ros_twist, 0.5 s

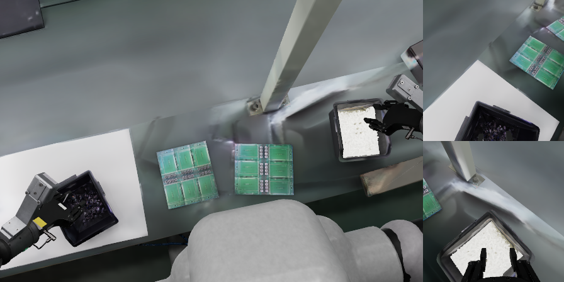R 269 -394 131, 44 37 -82, 64 -77 0, 35. L 239 357 132, 37 -44 -82, -77 -63 0, 34. Camera 113 54 1093, 19 -5 -98, -24 -97 0

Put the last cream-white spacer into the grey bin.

finished: true
